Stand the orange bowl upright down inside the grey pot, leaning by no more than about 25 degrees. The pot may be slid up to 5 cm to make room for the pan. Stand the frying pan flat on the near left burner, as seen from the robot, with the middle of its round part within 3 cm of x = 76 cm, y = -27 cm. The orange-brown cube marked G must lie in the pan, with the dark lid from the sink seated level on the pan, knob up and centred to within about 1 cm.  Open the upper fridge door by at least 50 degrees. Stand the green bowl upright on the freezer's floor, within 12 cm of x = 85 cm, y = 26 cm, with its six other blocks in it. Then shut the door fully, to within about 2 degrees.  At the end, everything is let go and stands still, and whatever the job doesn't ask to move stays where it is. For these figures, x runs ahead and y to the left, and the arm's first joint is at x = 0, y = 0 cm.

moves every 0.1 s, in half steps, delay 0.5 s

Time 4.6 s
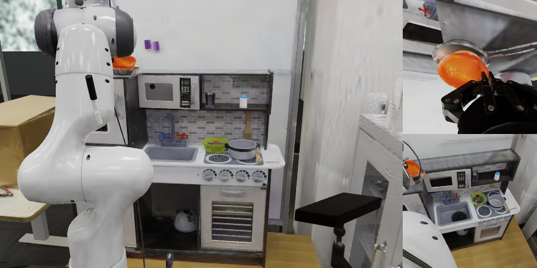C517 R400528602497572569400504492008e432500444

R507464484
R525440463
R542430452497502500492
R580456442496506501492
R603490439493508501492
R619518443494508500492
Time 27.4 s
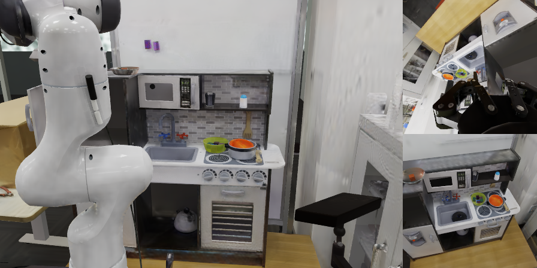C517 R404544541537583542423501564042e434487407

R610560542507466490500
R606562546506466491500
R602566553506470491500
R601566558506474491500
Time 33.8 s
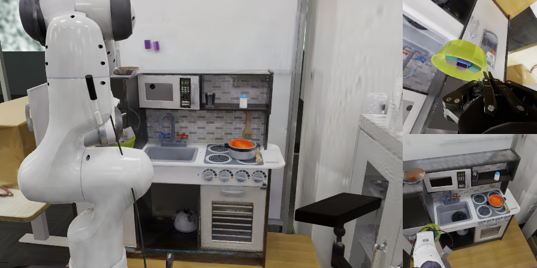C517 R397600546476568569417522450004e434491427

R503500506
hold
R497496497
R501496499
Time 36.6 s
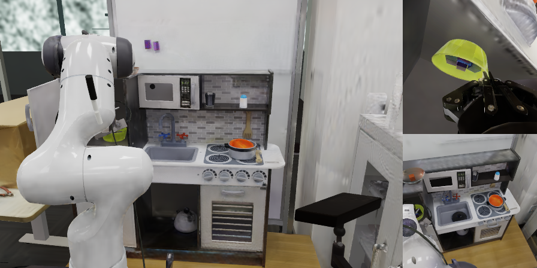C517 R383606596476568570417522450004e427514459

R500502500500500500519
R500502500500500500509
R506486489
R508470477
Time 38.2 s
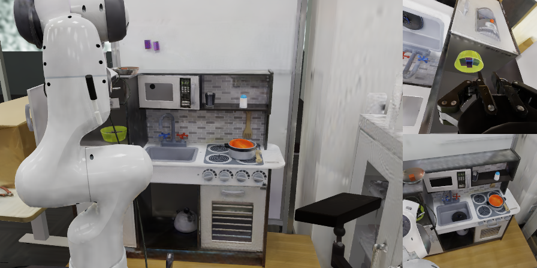C517 R393574566485579560402498478022e432491425

R415426464482530499492
R404446458484532499500
R392474450490530499500
R391486448492528497500
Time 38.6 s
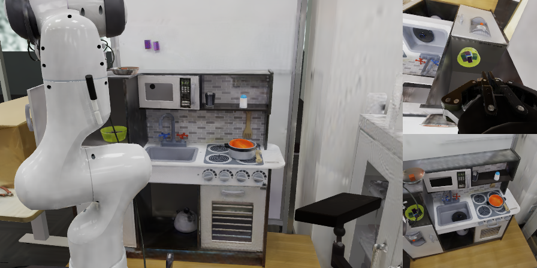C517 R386550562497587549400498498008e431489420

R391496448493528499500
R394496448494528500500
R425530462496520499500
R459564476497514500500
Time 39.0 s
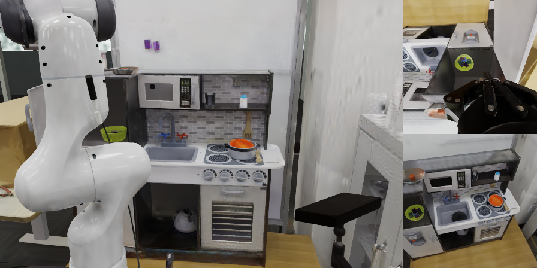C517 R366538553506592538402498519001e423492425

R499572499500506500500
R508552503
R511518497
R506502497
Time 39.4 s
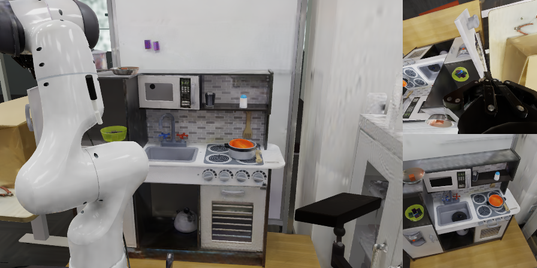C517 R343539541512594532407500536001e414497430

hold
hold
hold
hold
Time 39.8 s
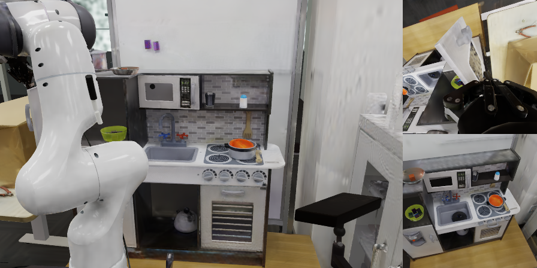C517 R343551541513594531407500538001e413497430

R518500501
R531500503
R542500503500498500500
R542500503500496500500
R550502504499494501500
R555500507499494501500
R568500514500492503500
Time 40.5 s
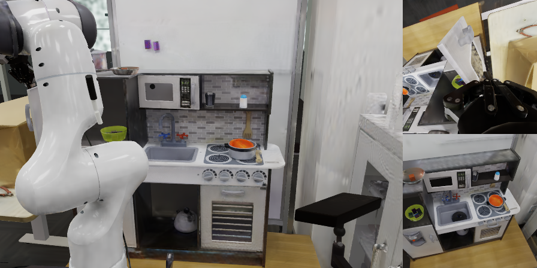C517 R346551541513594532408500539001e415496429

R572502515500490500500
R574504522500490500500
R572502529500490500500
R564500538500490503500
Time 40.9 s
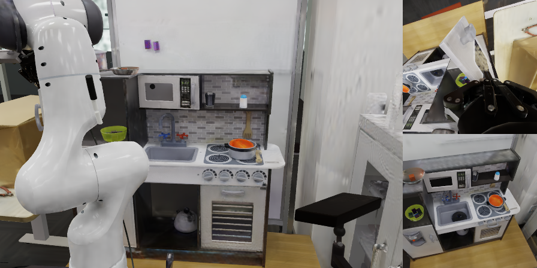C517 R356550543512594532406500535001e420493426

R565500542500490503500
R558502549500488500500
R553502552500488500500
R544502561499490501500
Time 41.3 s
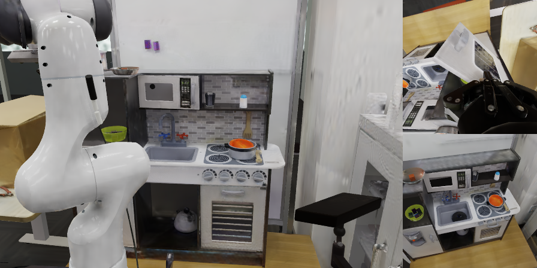C517 R370550547511594533404501529001e425491423

R543500565500490503500
R536498566500490500500
R527500564500492500500
R516500549500494500500
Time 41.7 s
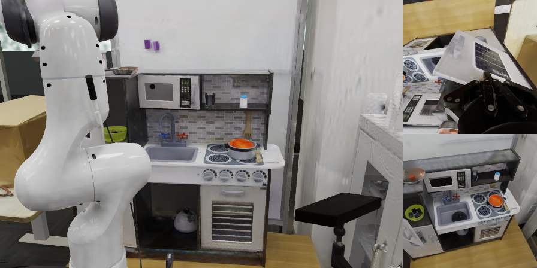C517 R383551557508594533402501521001e427492426

R510498535
R507498521499496501500
R504496518
R504500513
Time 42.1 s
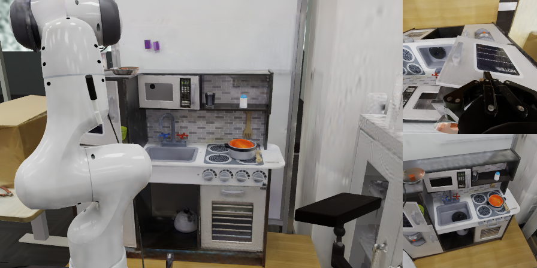C517 R391551570505594534401500515001e427495433

R501500507
R501500507
R501500507
R501500507
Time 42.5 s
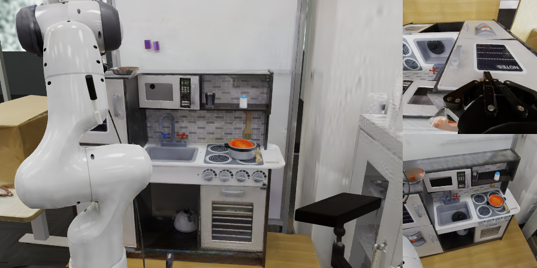C517 R392551575504594533401500512001e426497438

R501500507
R501500507
R501500507
R503484503504504501500
R503468500508508503500
R508436494514516506500
R513418487517524508500
R532418493520532511514
R547426504521536513508
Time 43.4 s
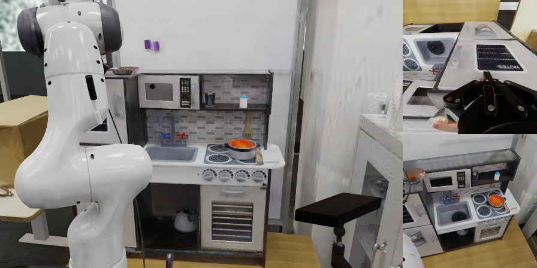C517 R392550575504594533401499513001e426497438

R564440518524538513514
R564446521524538513505
R562448520524536513515
R561448518523534511508
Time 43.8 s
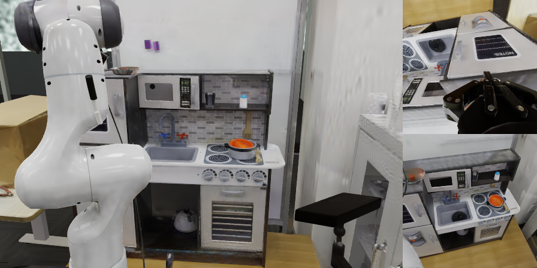C517 R395534574504590543405491530002e428494433

R548460514517526508510
R533472510513520507500
R514490506506510503500
R507496501
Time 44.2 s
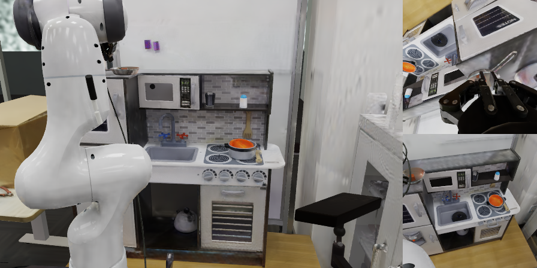C517 R408522578510582556418475552018e431492428

hold
hold
hold
hold
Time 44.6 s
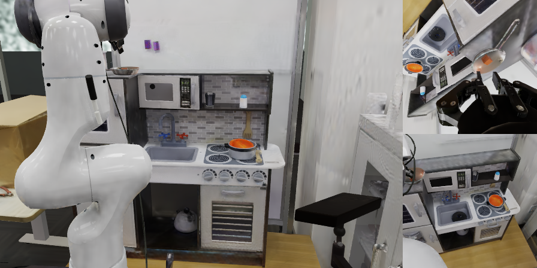C517 R415515580515577562428466560029e433491426

R511514508
R518526518
R536554538
R544568552500498503500
R544572552
R531564548
R511546531
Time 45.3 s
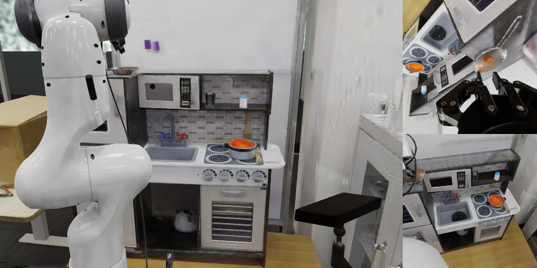C517 R417518581515578561428467561029e433492428

R504532521
R501518513
R500514508
R500510508501500501472
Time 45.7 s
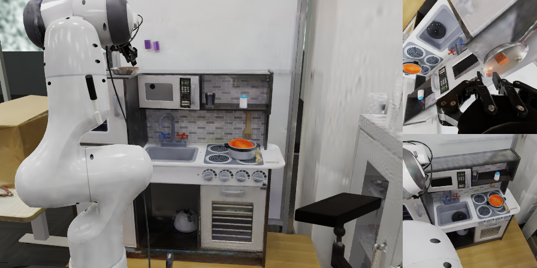C517 R426532591515578561428466560029e433494434

R500504506501500501472
R501500501501500501474
R500500500500500500485
R500500500500500500493
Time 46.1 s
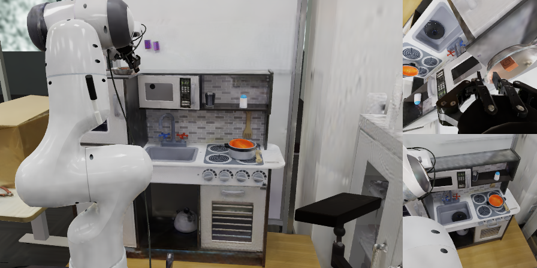C517 R426537594514578561428466560029e432496437

R500500500500500500493
R500500500500500500493
hold
R501484490
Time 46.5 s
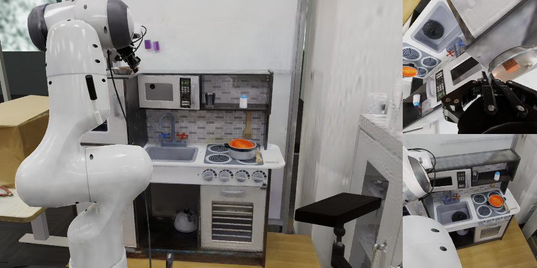C517 R426538595514578561428466560007e432496437

R503466480
R537460460
R569468447
R604486440500502500493
R610492440
R610498440
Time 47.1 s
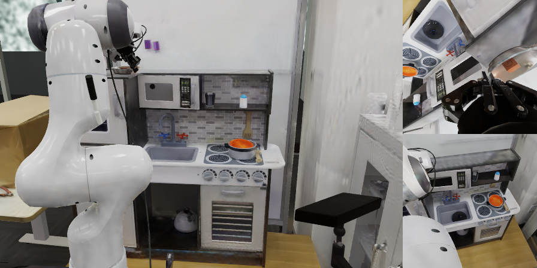C517 R427535594514578562428465560007e433495435

R611500442501502501493
R610518443
R606536447500502500493
R596566457
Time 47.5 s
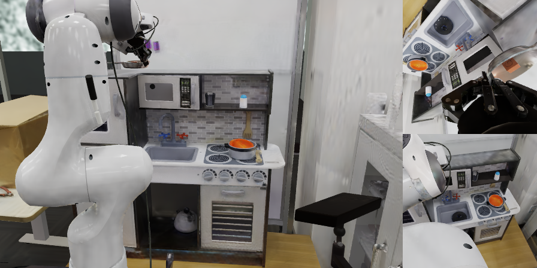C517 R445530582515578561429466561007e438490424

R588582466500502500493
R573598471
R566604476503502500493
R565606480
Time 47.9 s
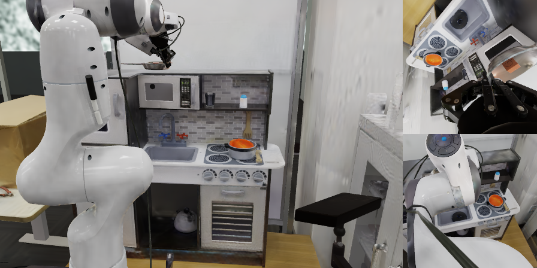C517 R469533570516578560430466563007e444487415

R565610483503502500493
R564608490
R559610497501502499493
R555614512
